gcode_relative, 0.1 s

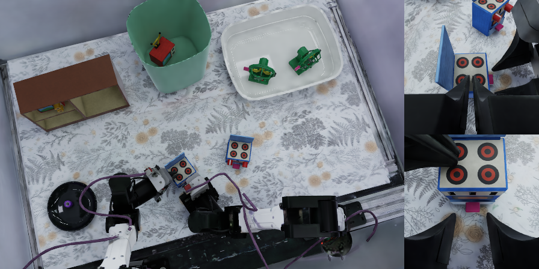R 210 78 25, 82 30 -48, 35 -94 0, 49. L 256 117 97, 30 -91 -28, -95 -31 -1, 4. Camera 57 88 1387, 22 -6 -97, -27 -96 0

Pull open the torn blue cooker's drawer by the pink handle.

T1 G91 G1 X0.0 Y0.0 Z0.0 A0.0 B-0.1 C0.2 S49.9
T2 G91 G1 X0.3 Y-0.1 Z-0.7 A0.1 B0.2 C0.2 S3.3
